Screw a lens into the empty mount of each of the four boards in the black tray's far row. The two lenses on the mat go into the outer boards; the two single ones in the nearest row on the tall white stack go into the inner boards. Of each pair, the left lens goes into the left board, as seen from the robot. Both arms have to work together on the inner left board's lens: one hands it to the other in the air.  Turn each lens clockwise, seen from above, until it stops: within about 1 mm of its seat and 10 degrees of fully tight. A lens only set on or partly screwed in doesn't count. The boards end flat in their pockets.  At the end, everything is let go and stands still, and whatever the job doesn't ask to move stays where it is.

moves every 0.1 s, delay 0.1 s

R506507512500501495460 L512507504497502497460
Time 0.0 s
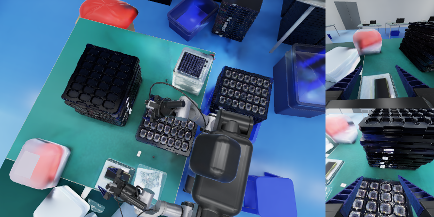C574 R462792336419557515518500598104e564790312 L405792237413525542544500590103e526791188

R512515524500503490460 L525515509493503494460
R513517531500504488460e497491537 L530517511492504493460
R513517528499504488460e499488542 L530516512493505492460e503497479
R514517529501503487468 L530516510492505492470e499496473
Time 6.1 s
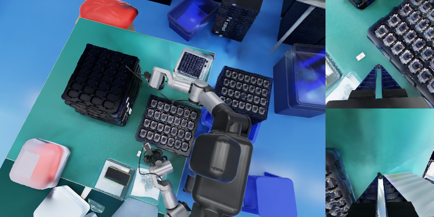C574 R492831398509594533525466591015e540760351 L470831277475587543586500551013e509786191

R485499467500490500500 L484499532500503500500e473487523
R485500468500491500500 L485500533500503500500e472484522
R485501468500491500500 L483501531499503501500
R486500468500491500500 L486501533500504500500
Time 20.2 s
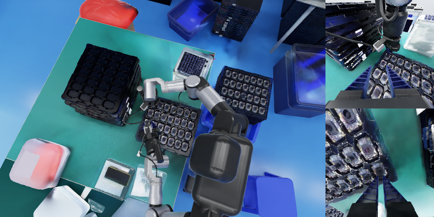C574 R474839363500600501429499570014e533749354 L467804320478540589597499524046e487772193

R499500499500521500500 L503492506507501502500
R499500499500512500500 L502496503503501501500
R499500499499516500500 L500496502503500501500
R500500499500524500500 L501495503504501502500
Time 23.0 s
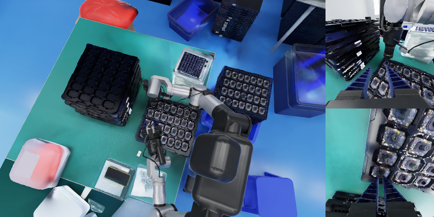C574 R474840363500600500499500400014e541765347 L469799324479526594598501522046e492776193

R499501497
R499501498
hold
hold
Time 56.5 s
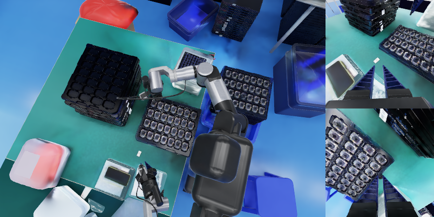C574 R478815362492600497458499591014e544733364 L460814258469558575593500538025e497750145

R489524478502491497500
R490521480501492497500
R493513487501495498500
R494510491501496498500
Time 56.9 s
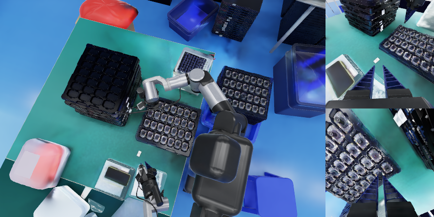C574 R474824353496600499448499585014e536739359 L460814258469558575593500538025e497750145

R494511491501496498500
R495510490500496499500
R496508493500497499500
R496506494501498499500e494509493
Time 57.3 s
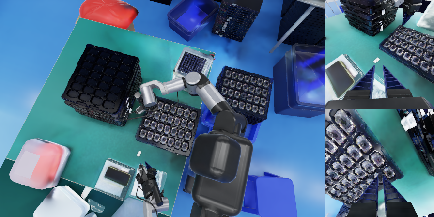C574 R471828349498600499443500582014e532742356 L460814258469558575593500538025e497750145

R497504495
R498504495499499500500
R498504497500498499500
R498504496
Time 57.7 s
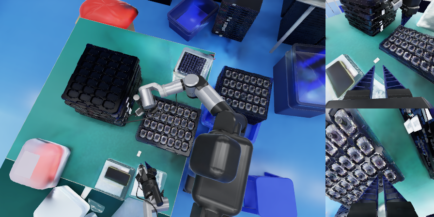C574 R470830348499600500441500581014e531744354 L460814258469558575593500538025e497750145

R498504496
R498504498500499500500
R498502498
hold
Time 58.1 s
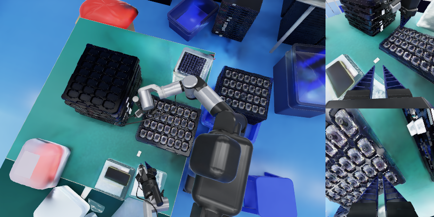C574 R470832346500600500440500580014e529745352 L460814258469558575593500538025e497750145

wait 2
R497507498500499500509
R495514496
R496514496
R497511498
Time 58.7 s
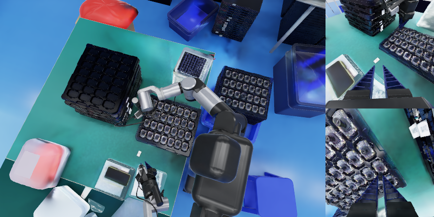C574 R468835345499600500439500579014e528747350 L460814258469558575593500538025e497750145

R498508499
R500506499
R500505500
R501505500
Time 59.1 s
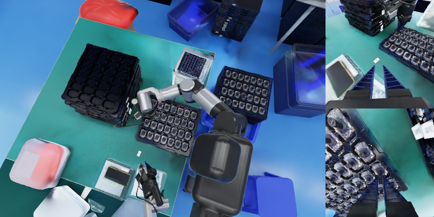C574 R467838344499600500439500579014e527748349 L460814258469558575593500538025e497750145

R501504500
R501504500
R501503500500524499500
R501502500500547499500
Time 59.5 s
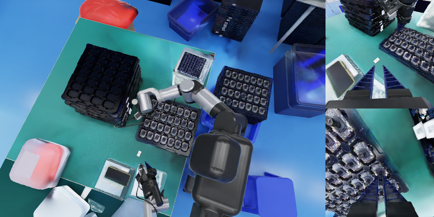C574 R467839344499600500445500584014e526749348 L460814258469558575593500538025e497750145

R501501499500552500500
R501501500500553500500
R500501500499553500500
R500501499499552500500e503512495
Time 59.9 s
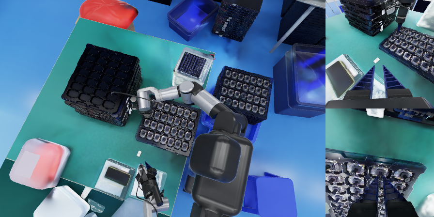C574 R467840345500600501522500598014e526751346 L460814258469558575593500538025e497750145

R501501499500552500500e505513496
R501502497499553500500
R501502498499552500500
R500501498499552500500
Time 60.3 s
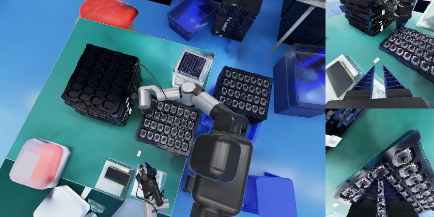C574 R468840345500600501586499550014e528755345 L460814258469558575593500538025e497750145

R500500499499552500500
R500500499499552501500
R500500499500552501500
R500500500500552500500e511516495
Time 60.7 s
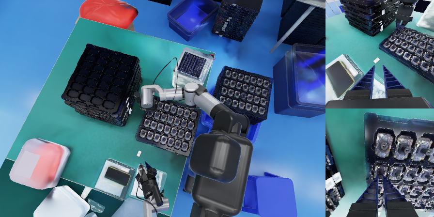C574 R468841344500600500596500471014e532758346 L460814258469558575593500538025e497750145

R500500499499552500500e509518492
R500501497498552501500
R499501498499552501500
R499501499500552501500
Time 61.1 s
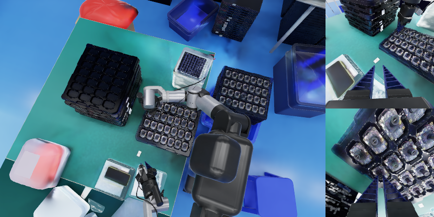C574 R468841344500600500544500410015e535764344 L460814258469558575593500538025e497750145

R500500499500552500500
R500500499499552500500
R500500499499529500514
R500500499500505500512
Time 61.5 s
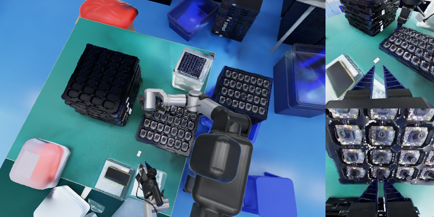C574 R467841344500600500472500404017e536769340 L460814258469558575593500538025e497750145

R500500500500500500507
hold
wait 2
R500484500500492500500
R500468500500484500500
